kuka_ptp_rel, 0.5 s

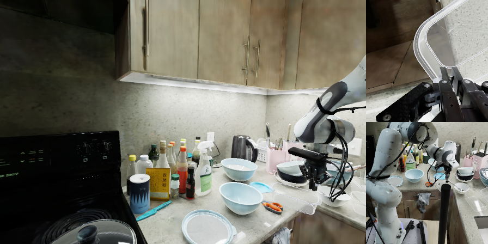R joints -39 24 1 -115 1 140 62, 472 -378 105, 0 1 -100, 98 -17 0, 11. Camera 135 470 459, 88 -46 -10, -46 -89 2

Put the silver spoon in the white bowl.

PTP_REL {A1 -0.07, A2 0.12, A3 0.08, A4 0.00, A5 -0.03, A6 0.14, A7 0.00}
GRIP(31.5)
